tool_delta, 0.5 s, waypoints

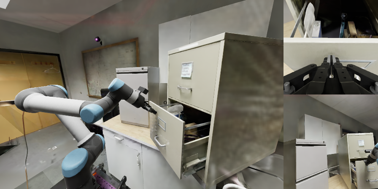R 65 249 596, 72 65 26, 34 0 -94, 2. Camera 642, -1 22 97, 100 4 0

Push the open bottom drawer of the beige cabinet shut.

R521499526500505500498
